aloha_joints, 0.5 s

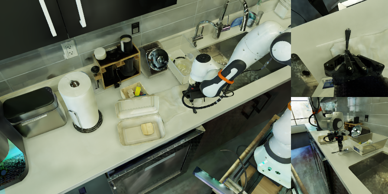R joints -25 25 21 -136 -25 158 50, 499 -5 17, 0 0 -100, 55 83 0, 7. Camera 106 758 1164, 42 -41 -81, -70 -72 0
[-0.443, 0.432, 0.372, -2.371, -0.430, 2.757, 0.876, 0.08]

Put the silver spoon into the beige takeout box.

[-0.461, 0.395, 0.398, -2.379, -0.399, 2.725, 0.855, 0.00]
